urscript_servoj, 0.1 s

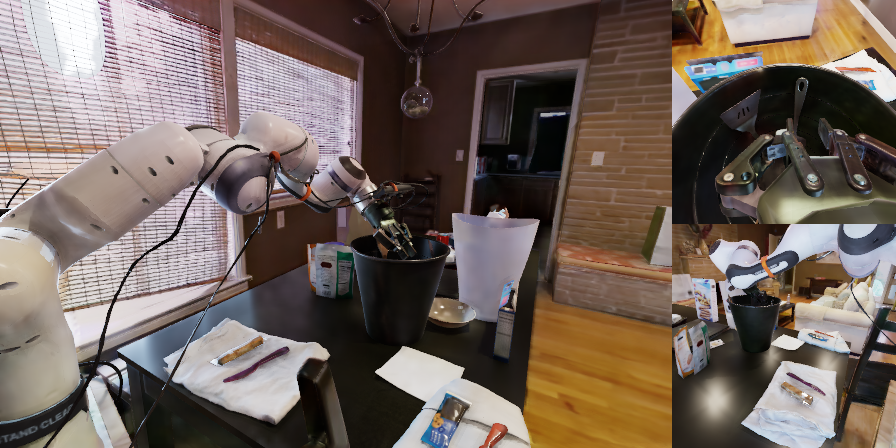R joints -12 54 30 -58 -71 91 -68, 770 -136 260, 1 -74 -67, -100 -2 0, 38. Camera 12 -601 533, 70 68 -22, 70 -71 1
servoj([-0.2052, 0.9500, 0.5252, -1.0069, -1.2398, 1.5875, -1.1919])
rq_move(147)

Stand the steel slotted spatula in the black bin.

servoj([-0.1751, 0.8294, 0.5428, -1.0731, -1.1979, 1.4829, -1.1998])
rq_move(32)
